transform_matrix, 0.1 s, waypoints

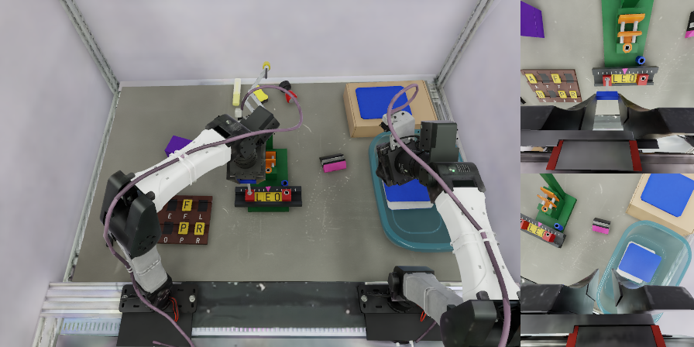R 272 -265 200, 64 31 -71, 43 -90 0, 30. L 279 74 147, 33 0 -94, -1 -100 0, 43. Camera -167 8 959, 49 4 -87, 1 -100 -4
right matrix: 0.637 0.433 0.638 0.272 0.307 -0.902 0.305 -0.265 0.707 0.001 -0.707 0.200; gripper: 0.030
left matrix: 0.943 -0.015 0.333 0.279 -0.014 -1.000 -0.004 0.074 0.333 -0.001 -0.943 0.147; gripper: 0.043

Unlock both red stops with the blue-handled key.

right matrix: 0.636 0.438 0.635 0.272 0.314 -0.899 0.306 -0.265 0.705 0.005 -0.709 0.200
left matrix: 0.941 -0.052 0.335 0.279 -0.048 -0.999 -0.022 0.076 0.336 0.005 -0.942 0.177; gripper: 0.033
